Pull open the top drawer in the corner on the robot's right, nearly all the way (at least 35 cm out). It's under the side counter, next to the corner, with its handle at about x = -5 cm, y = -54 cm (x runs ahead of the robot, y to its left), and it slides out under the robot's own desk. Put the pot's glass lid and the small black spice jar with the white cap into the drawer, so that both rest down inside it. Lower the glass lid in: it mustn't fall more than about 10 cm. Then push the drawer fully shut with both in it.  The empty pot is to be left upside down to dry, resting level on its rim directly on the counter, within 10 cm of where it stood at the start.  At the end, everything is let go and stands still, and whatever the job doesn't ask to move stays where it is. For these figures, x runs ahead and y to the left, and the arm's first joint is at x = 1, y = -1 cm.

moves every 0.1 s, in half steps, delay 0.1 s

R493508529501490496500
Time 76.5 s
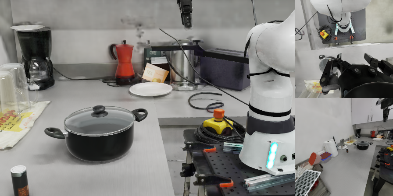C519 R527536469518598501496502400088e633479481

R484518556505482491500
R478526580505474488500
R479524570505476488500
R475526572504474487500
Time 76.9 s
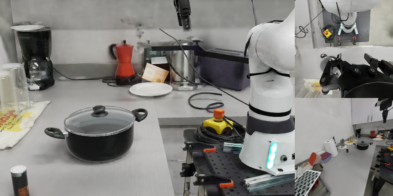C519 R526538476521598505504505400088e630478482

R472526578505472488500
R469526586505468488500
R473518570504474490500
R472518572504474490500
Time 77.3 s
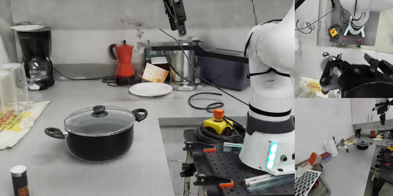C519 R523543488526596511518507402088e625475483

R469518578505472488500
R465520588505468488500
R469514572504474490500
R469514575504474490500
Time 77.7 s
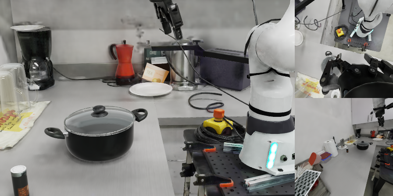C519 R520547499530594518531508405088e619472484

R468516579505472488500
R467518589505468488500
R472514572504474490500
R475516575501474487500
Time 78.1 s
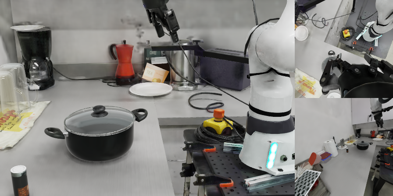C519 R517551510532591525544509411088e614470485

R475518580502470486500
R475522592501468484500
R478528597501466482500
R483532598498466479500
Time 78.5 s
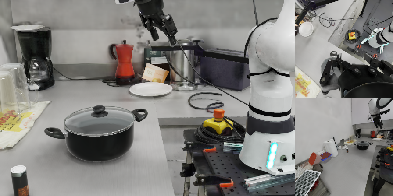C519 R515555520535588531557506418088e608468486

R484528591496468480500
R488530592495466479500
R492532594495464476500
R493526584495470479500
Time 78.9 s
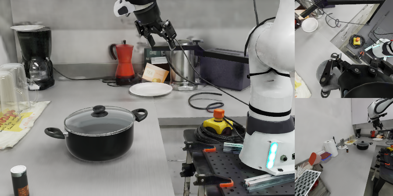C519 R515560533538585536571498429088e602467488

R498530585493468478500
R501532588492466476500
R500528576492472479500
R503532579492470476500
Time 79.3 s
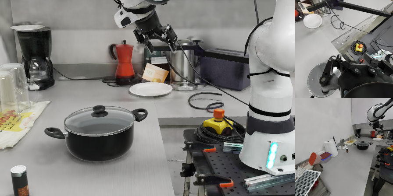C519 R516566544542581540580487442088e595466488

R506534585492468473500
R504528572492472479500
R506532576492470476500
R508534583489468474500
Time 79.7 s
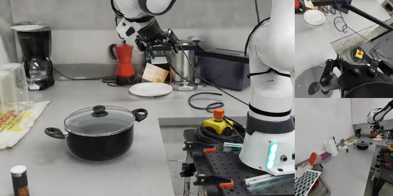C519 R518572553546578544586475455088e589466489

R504526572491472478500
R509532576489472476500
R510538580489468474500
R508530568491472478500
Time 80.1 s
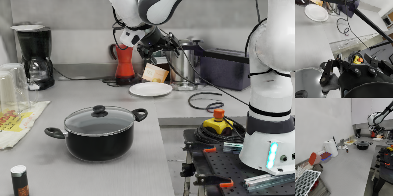C519 R520577563549574547587462470088e582466490

R514538570489470476500
R517542573486466474500
R511532559488474481500
R519540559485472478500
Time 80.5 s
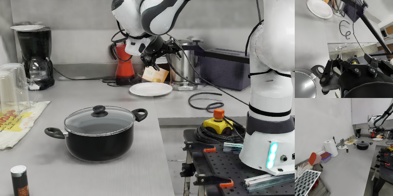C519 R523583571550570550585449485088e575467492

R522546561482468475500
R530556565478462471500
R537564566475460468500
R542570561473460467500
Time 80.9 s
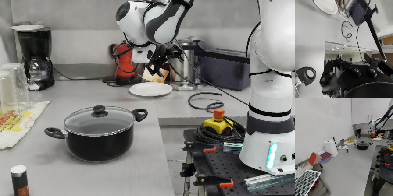C519 R527590579551568552578438504088e569468493

R543574553472460469500
R546576548470460470500
R547576543469460469500
R550576538468460470500
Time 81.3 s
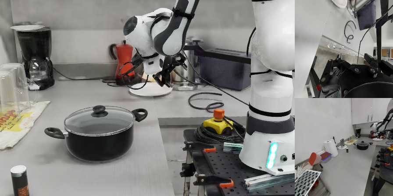C519 R534601586552567553564428527088e560471496

R550576535468462470500
R551576533465462470500
R552576532465462470500
R554576536468460470500
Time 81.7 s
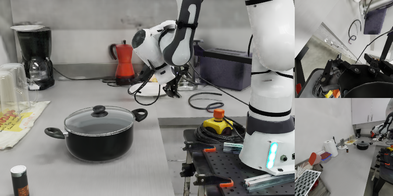C519 R541612590553567552545426550088e553475501

R554576539469460472500
R538556532476472478500
R538554535479472481500
R538556541479470481500
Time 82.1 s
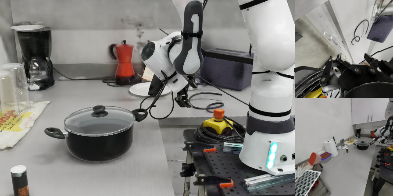C519 R550622593554567551525429566088e546481506

R536550538481472485500
R548554542482472487500
R554556547484470488500
R561560548485468489500
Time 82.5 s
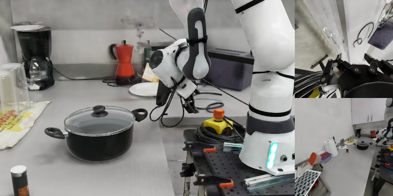C519 R556630597552567553510434574088e541486511

R547546541490478493500
R551542542497482500500
R553540546505482507500
R564540551508480512500
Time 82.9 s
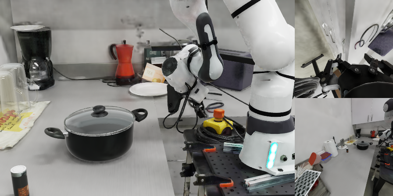C519 R565637602548567557497437577088e538492517

R557536542505486513500
R560536544506490514500
R560538547509488517500
R559540549514486521500
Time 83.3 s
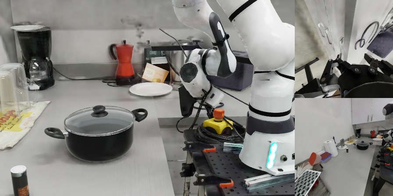C519 R575641607539567563494433574088e539497524

R550536543512490519500
R544532541512492517500
R531528537512492517500
R523526534512490514500
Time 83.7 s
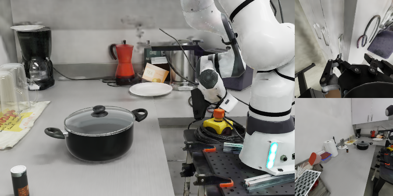C519 R585646613530565569494429570088e545501532

R520524529510492512500
R517520526509494511500
R512516522507494510500
R511514521507496507500e538506527
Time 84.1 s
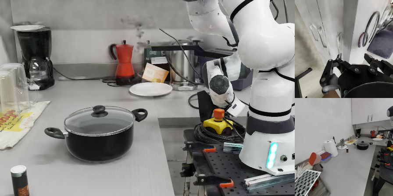C519 R589649616524563574495425566088e549503537

R509512519507496507500e539504525
R512510519506496505500
R515510519505496507500
R509506517505496507500
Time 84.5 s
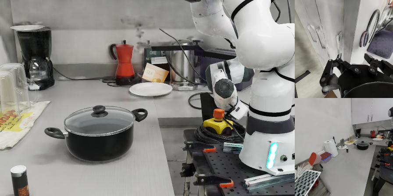C519 R591651617521562576495423564088e552504540

R503506514503498506500
R498504511
R496502510
R496502510
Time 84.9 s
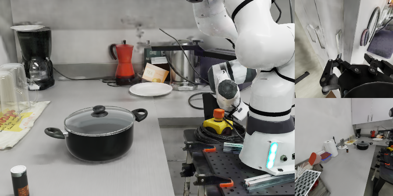C519 R592652618520561576496423563088e554505541

R498502509
R499502507
R500500506
hold
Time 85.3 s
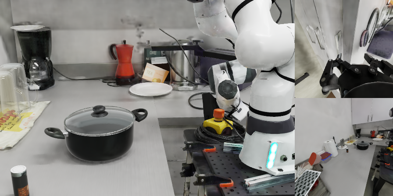C519 R591652619519561577496422563088e554505542

hold
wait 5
R503508508
R508516518503500500500
R508522529
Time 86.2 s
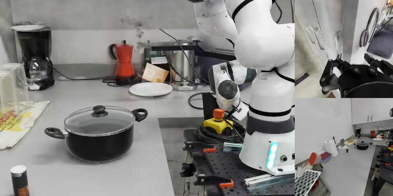C519 R591652620519561577497422562088e555505542

R510528536
R508530535
R504528531
R502526524
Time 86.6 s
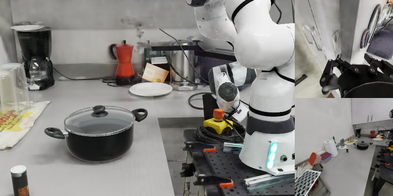C519 R592654624519559578496421561088e555508544

R499522518
R499520513e513516515
R500518508e515512514
R503516506
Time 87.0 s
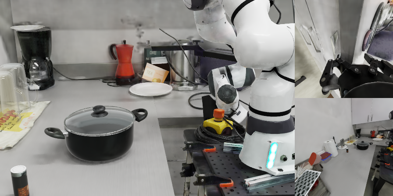C519 R592657627518559579497420560088e556511546

R504514504
R503516503
R503518503
R503524497
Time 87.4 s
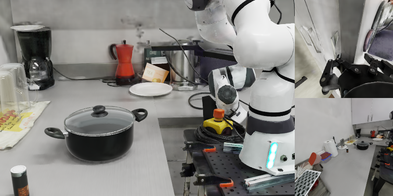C519 R592658627518559578498421561088e557512547

R503528494
R504532487
R504532481
R505534474
R504536466
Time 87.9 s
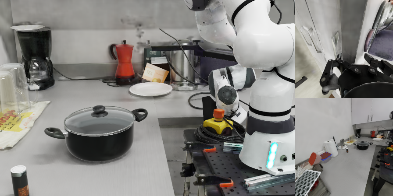C519 R592658627518559579498420560088e557512547

R504536457
R505538447494500497500
R507538439491502498500e502508504
R507538430489502498500e503504503
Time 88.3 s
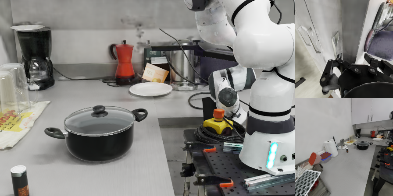C519 R592658627518557580497419558088e557512547

R508538423486502498500
R509540416484502496500
R509538413484502496500
R509538413484502496500
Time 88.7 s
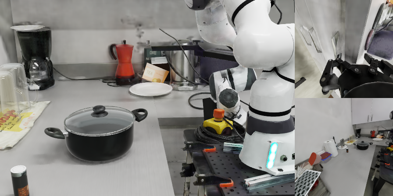C519 R592658624518557580497419559088e557511547

R509536413484502496500
R508534415484502496500
R508532415484502496500
R507530416486500498500
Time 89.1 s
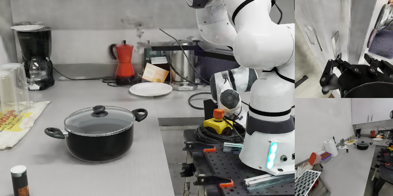C519 R593659619518559579497420560088e557510546

R505526421486500498500
R505526423489500498500
R504526433489500498500
R503524443490500496500
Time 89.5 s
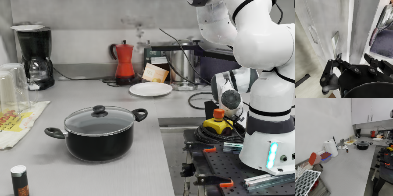C519 R593659614518560578497421562088e557509545

R504522457490500496500
R503518467491500498500
R502516474491500498500
R502514480491500498500
R501512484491500498500
R501508490491500498500
R500508492491500498500
R500508492491500498500
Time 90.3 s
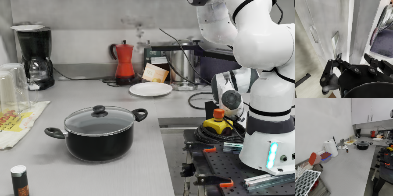C519 R593659613518561577497422562088e557508545

R501508490493500496500
R501508490494500497500
R501508490494500497500
R502508491494500497500
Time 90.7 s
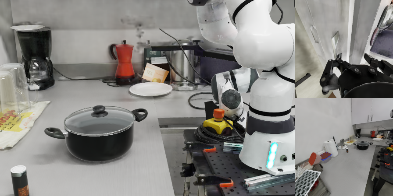C519 R593659613518561577497422563088e557508545

R502508491494500497500
R502506491
R502506491
R502506491
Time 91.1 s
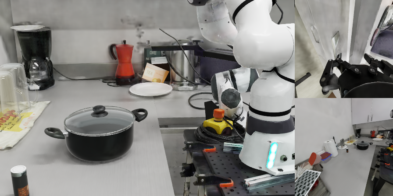C519 R593659613519562576496423564088e557508545

R502506491
R502506491
R502506491
R502506491
R498482487493502499500
R495460485491504498500
R464434475484516494500
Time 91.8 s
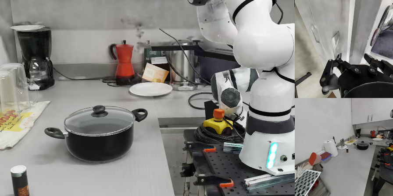C519 R593659613519563575496424565088e557507544

R435410467481528488500
R411404470483536489500
R397408476484538494500
R427430485491528498500
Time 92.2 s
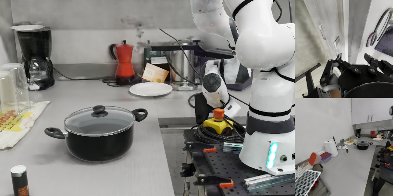C519 R584652607533571562503434575088e552501537

R451444482491530495500
R485460486494526495500
R485460481490530493500
R489462482491526495500
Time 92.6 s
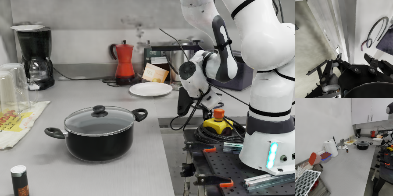C519 R572647605541575552513438578088e545497529

R474458476490532496500
R465454467489540498500
R457454463489548500500
R456456459492552503500
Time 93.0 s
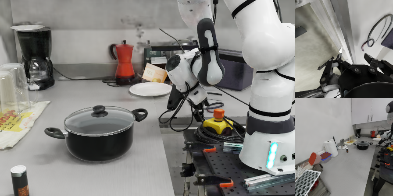C519 R565645603548578540526443578088e545494526

R463462460495554509460
R472466469498556511460
R481470477502556513462
R484474479503556514472e543478507
